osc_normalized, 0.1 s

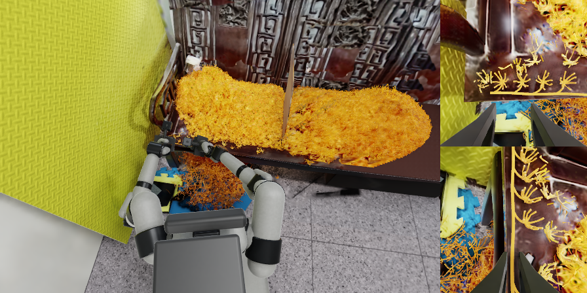R 549 92 15, 43 61 -66, 90 -26 34, 11. L 561 204 68, 63 -9 -77, -26 -96 -10, 33. Camera -135 -32 1227, 48 -2 -88, -7 -100 -2

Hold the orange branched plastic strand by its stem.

[0.002, 0.002, -0.005, 0.000, 0.000, 0.000, 0.77, 0.000, 0.000, 0.000, 0.000, 0.000, 0.000, 0.26]
